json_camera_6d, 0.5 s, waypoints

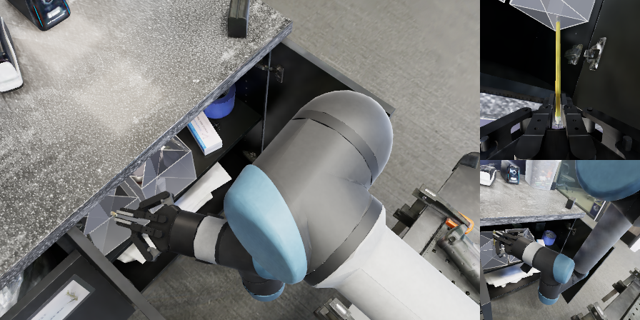R -207 105 875, -93 -18 33, -24 96 -16, 6. Camera 1154, 0 -47 -88
{"arm": {"position": [-0.207, 0.105, 0.875], "rotation": [0.289, 0.226, 0.930, -0.239, 0.958, -0.159], "gripper": 0.006}}

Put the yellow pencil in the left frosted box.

{"arm": {"position": [-0.262, 0.095, 0.984], "rotation": [0.374, 0.344, 0.861, -0.227, 0.934, -0.275], "gripper": 0.000}}
